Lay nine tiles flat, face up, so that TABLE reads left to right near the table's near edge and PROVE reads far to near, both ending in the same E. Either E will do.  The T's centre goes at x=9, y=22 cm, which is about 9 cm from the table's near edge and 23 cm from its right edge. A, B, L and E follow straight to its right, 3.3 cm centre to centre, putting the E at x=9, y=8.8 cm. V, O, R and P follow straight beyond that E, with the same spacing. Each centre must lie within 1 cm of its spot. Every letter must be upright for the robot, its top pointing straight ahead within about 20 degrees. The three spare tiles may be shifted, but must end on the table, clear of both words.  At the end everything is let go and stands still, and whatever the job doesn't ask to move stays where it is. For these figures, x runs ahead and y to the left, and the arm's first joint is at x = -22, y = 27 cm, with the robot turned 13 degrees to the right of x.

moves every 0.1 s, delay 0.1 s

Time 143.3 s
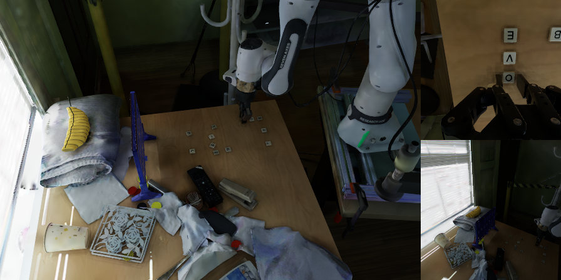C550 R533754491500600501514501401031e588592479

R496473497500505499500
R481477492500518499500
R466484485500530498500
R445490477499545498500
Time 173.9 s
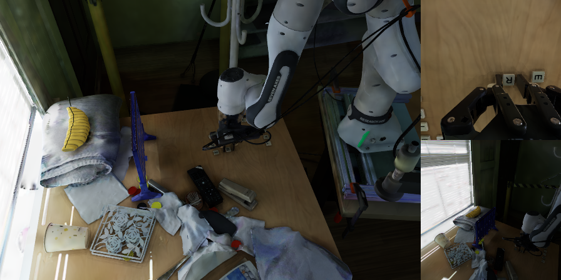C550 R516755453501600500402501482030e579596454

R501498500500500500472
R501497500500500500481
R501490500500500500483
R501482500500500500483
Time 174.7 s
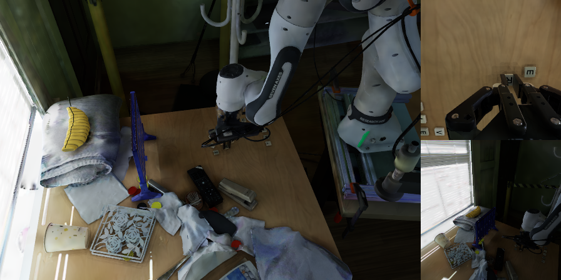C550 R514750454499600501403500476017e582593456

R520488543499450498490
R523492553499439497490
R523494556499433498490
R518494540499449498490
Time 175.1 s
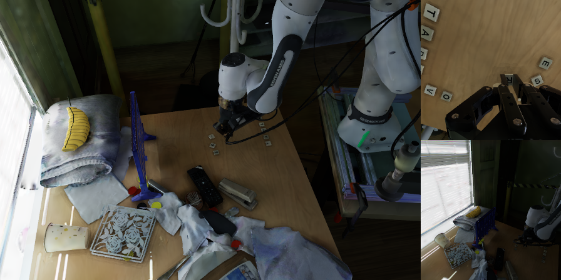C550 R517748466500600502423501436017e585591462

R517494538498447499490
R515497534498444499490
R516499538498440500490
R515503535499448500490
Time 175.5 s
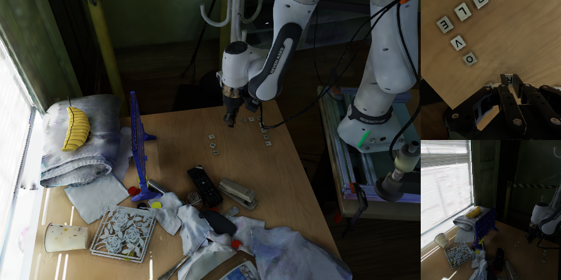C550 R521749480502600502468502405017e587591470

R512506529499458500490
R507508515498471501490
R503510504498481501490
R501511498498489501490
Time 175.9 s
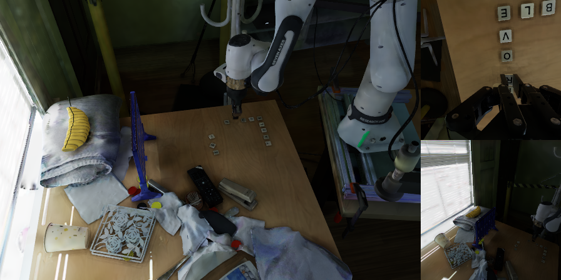C550 R525750491502600503506503400017e588591477

R500510496498493501490
R498509497498495502490
R497508498498496502490
R497507499499496502490
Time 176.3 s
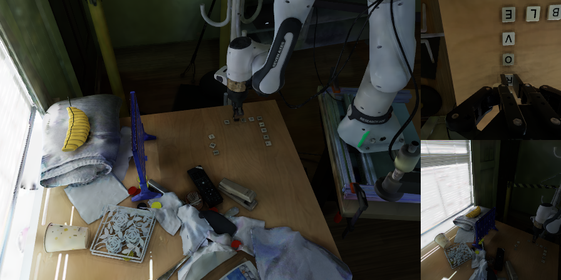C550 R526752490502600502511502401017e587592478

R497506499499497501490
R497505500499497501490
R497504501499498501490
R496504501499498502490
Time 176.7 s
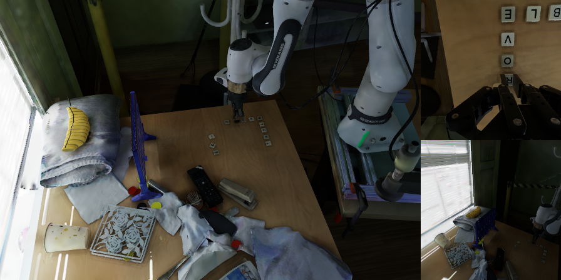C550 R526753490502600502512502401017e586593478

R496503501499498502490
R497503501
R497502502
R497502502
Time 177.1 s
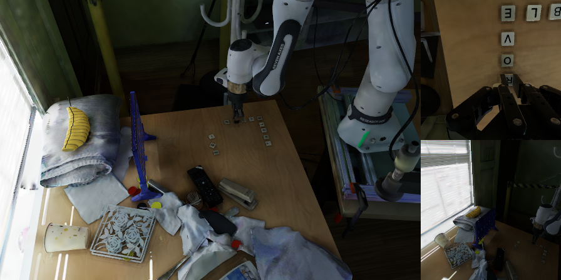C550 R526754489501600502512501401017e585594479

R498502502
R498501502
hold
hold
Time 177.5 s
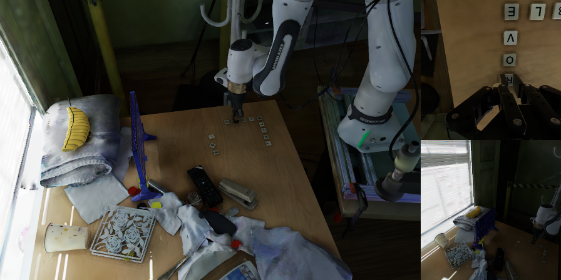C550 R526754490501600501513501401017e585594479

R499500498
R500500497
R500500497
hold
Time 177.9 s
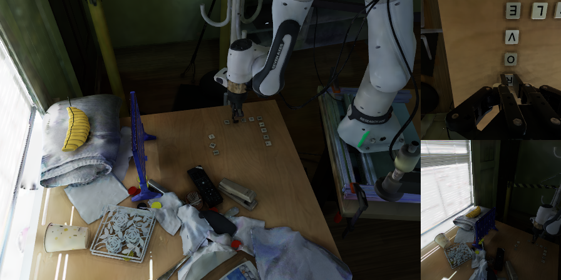C550 R525754490500600501514501401017e585594479

hold
hold
hold
R501499500500500500514
R501498500500500500511
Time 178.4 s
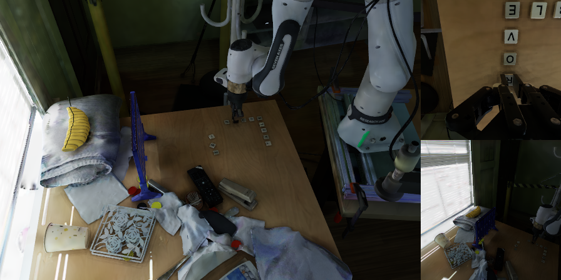C550 R525754490500600501514501401017e585594480

R501491500500500500511
R501485500
R500475500
R501467500
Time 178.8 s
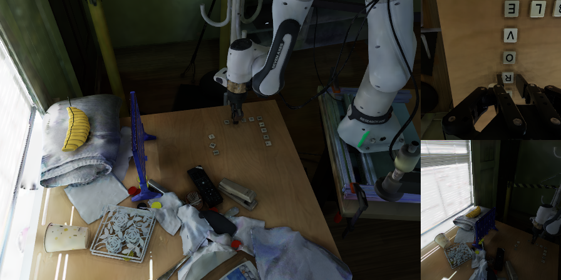C550 R524754490499600501514501401028e586593480

R503449500
R504434500
R505426499
R506424499501499497500
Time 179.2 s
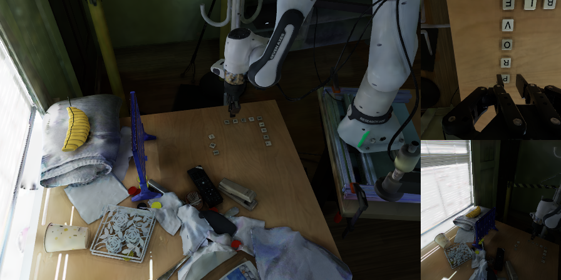C550 R520739490498600500513500401028e595587476

R508435498501499497500
R509448497
R510466498
R510480498
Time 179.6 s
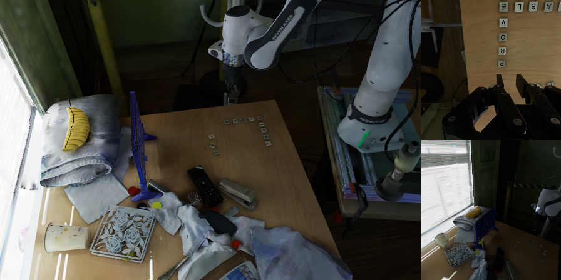C550 R520723490499600501514501401028e605581469

R510490498
R510494498
R509495498
R509495497
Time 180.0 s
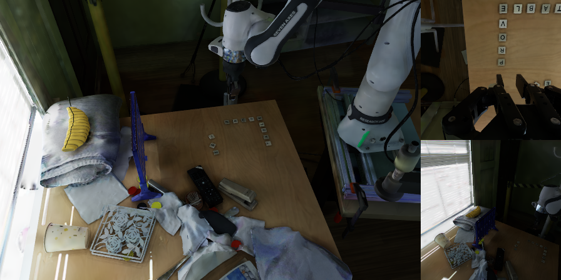C550 R520721490499600501514501401028e607580468

R509495497
R509495497
R507495498
R505495499
R504497499
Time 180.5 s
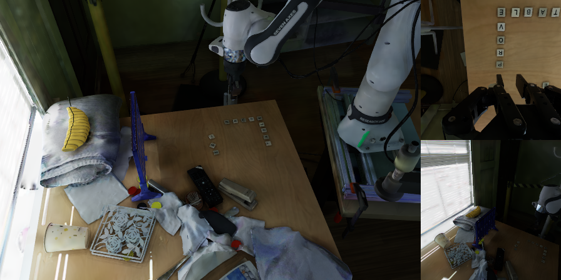C550 R521721490501600501514500401028e608580467

R502499499
hold
hold
hold
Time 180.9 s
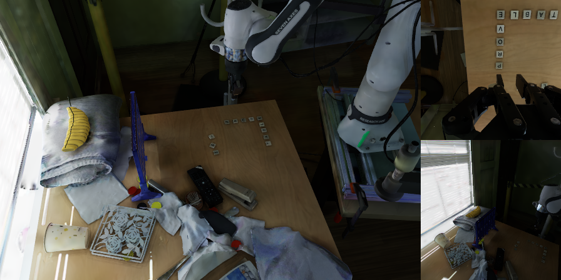C550 R522720489501600501514501401028e609580466

hold
hold
hold
hold
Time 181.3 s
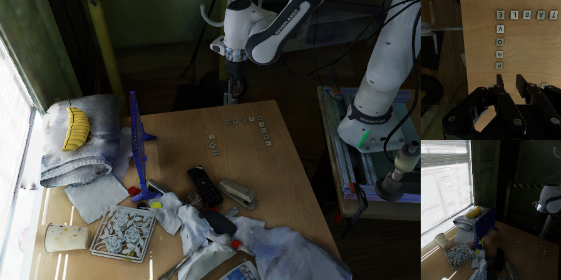C550 R522720489501600501514501401028e609580466

hold
hold
hold
hold
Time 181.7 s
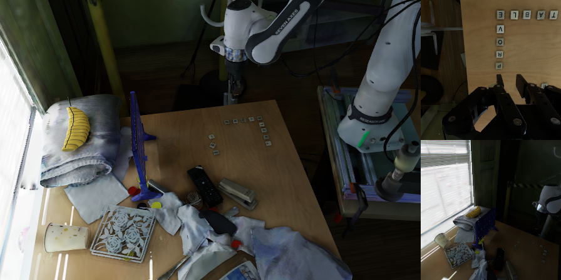C550 R522720489501600501514501401028e609580466

hold
hold
hold
hold
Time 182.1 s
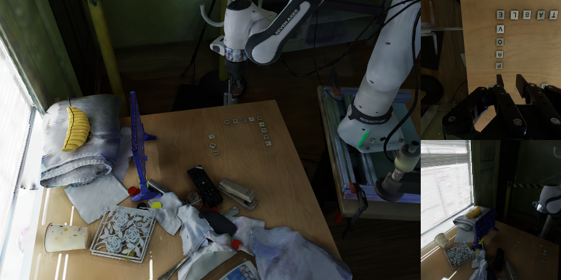C550 R522720489501600501514501401028e609580466

done
